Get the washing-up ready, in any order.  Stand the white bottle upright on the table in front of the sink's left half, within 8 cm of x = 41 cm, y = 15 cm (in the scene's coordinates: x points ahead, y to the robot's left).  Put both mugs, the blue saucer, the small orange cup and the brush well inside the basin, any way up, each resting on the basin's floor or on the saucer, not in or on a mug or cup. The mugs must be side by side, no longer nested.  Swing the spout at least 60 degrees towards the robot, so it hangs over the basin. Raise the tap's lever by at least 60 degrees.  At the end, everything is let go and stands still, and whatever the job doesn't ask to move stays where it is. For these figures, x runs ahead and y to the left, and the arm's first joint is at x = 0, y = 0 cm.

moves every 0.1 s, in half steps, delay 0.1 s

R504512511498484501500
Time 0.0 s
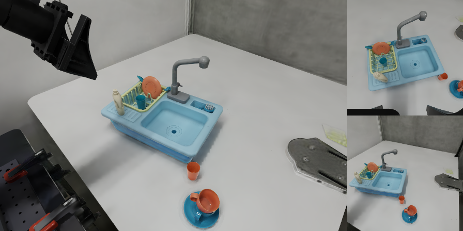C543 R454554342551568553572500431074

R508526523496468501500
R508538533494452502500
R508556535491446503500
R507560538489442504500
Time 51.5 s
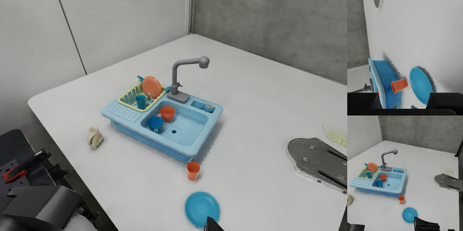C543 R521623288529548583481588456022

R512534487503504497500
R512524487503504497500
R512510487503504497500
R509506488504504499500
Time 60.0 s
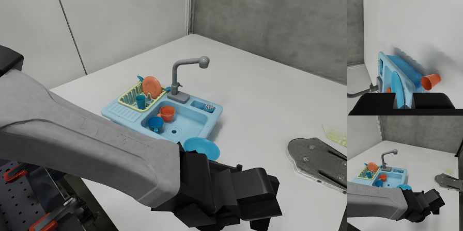C543 R517601317530558576484581444001

R474482571487514505500
R477480555489512504500
R476478557489512504500
R479480561488514502500
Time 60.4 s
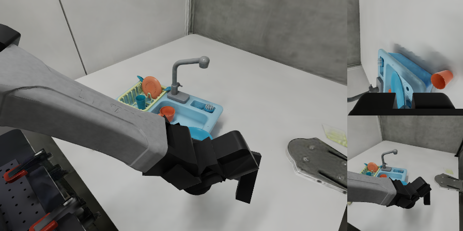C543 R515601327530562573481579441001

R477480568486516503500
R480482550490512501500
R479480554490512501500
R480482558488514502500
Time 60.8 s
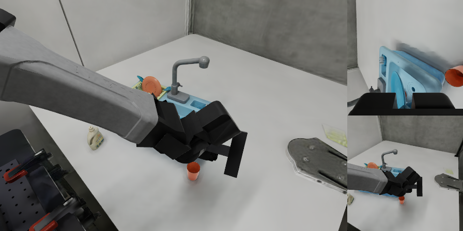C543 R512601340532565569479576438001

R479480565487516500500
R481478549489512500500
R481484554489512498500
R485492554487514498500
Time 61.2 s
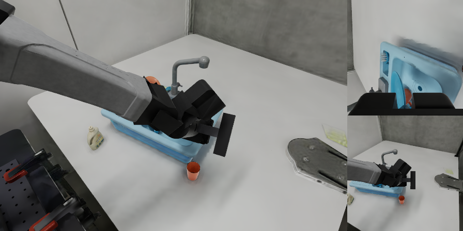C543 R509601351533569565476573435001

R488498562486518496500
R490520556483514500500
R496546544479510501500
R505554521480510503500
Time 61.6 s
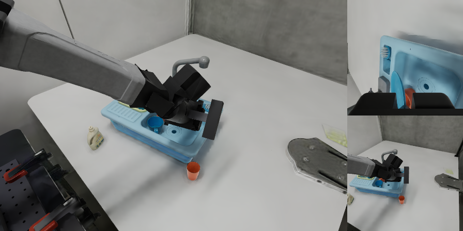C543 R505602361535572560475569432001

R507582502477510508500
R501596491476508511500
R500590494477506508500
R497568497483504506500
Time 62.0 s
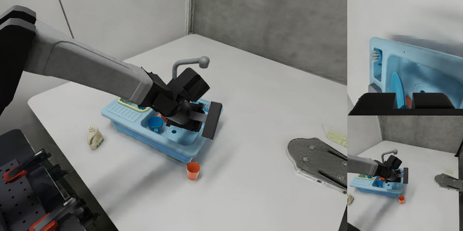C543 R507610363536577554471564428001

R497552499486502503500
R499542498490502501500
R499540496492500501500
R495540493480500505500
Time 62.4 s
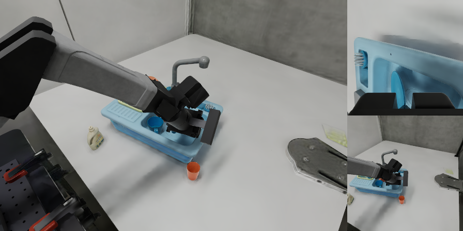C543 R507618363534580549469559425001

R497540491472500510500
R499534490469500509500
R500538487466498506500
R496546482462498507500
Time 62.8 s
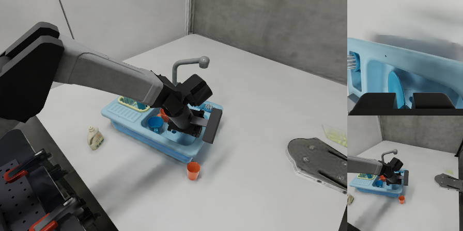C543 R507619363530585543466552422001

R496550478460498508500
R497546480470498504500
R496542482479498501499
R494536483484498502499
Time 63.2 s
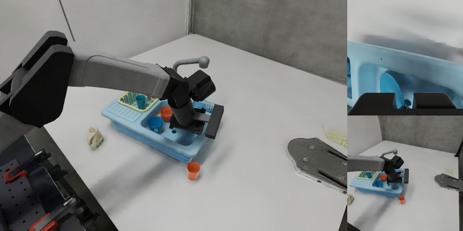C543 R507621363526591532464540416001

R492532484485498501499
R490532484486498503499
R490532484488498502499
R489528487490498501499
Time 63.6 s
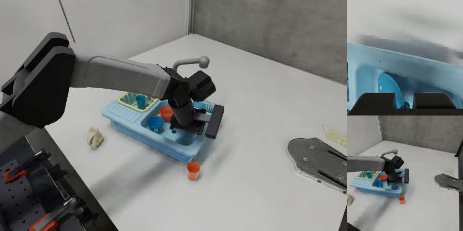C543 R508623362526592529464537414002

R490522491492498503499
R491516493494498502499
R492514494
R492510496
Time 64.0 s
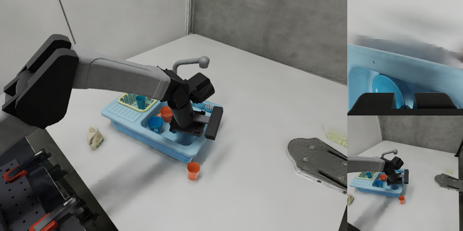C543 R507625361527593526465535413002

R492506496
R493504498
R493504498
R495504498
R495504498
hold
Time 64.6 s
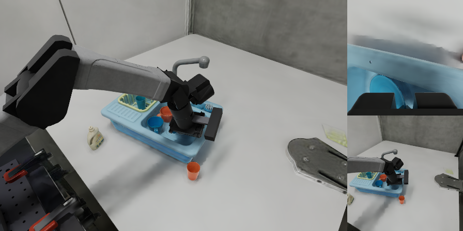C543 R507626360526593525465534413002

hold
hold
R501496502
R501496502
R501496502
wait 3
R501498502500500500514
R501496502500500500514
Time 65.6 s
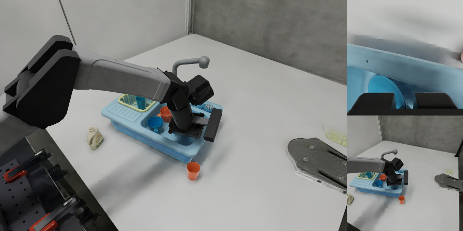C543 R506626360525593525465533412003

R503496501502500499513
R506496504
R506496504
R506496504
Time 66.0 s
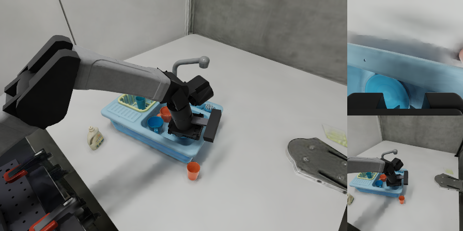C543 R506626360524594525465532412016

R505496502
R511472507504502494500
R516450509506502492500
R510406505504502494500
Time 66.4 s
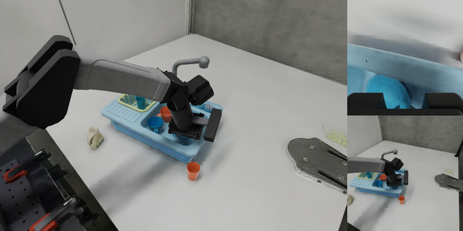C543 R506626360525594525465533412016

R508362504503502497500
R516330498505496490500
R540342511512496479500
R536342500511492477500
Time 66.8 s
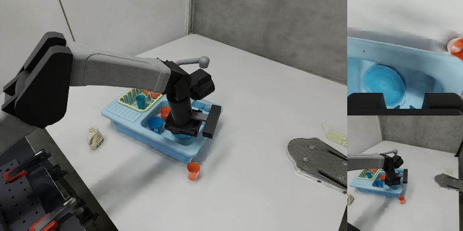C543 R502621358517596520463526411016

R531384468508480476500
R528416441506468470500
R526434442506474475500
R521452427503470478506
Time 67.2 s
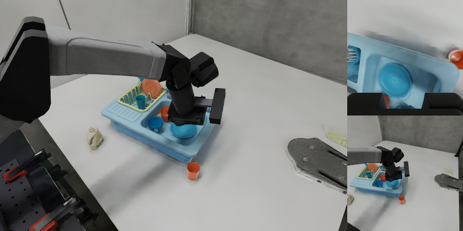C543 R506609355525594525475531408016

R518462426502462476506
R510458444503466480500
R514454438503464478500
R521450433505460473500
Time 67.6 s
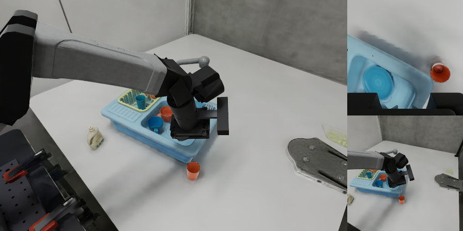C543 R507612343526593527491531405022

R517446445506466476500
R518450436504464475505
R520454431504460471505
R515454448504466475500
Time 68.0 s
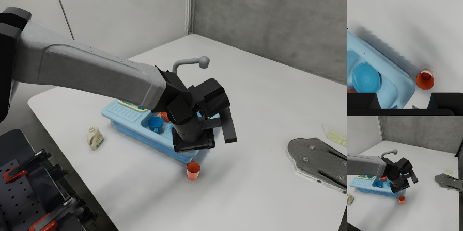C543 R509613334528590532510531405025

R516456443504464475500
R520458448505462473500
R517456458506466475500
R518464468505474479500
